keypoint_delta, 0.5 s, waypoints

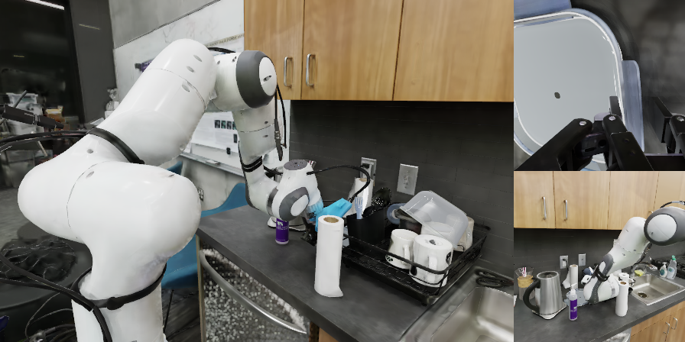R 224 487 941, 34 88 33, -70 47 -54, 31. Camera 517, 0 24 97, 100 0 0

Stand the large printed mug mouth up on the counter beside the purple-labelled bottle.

R507428505503502495485502505
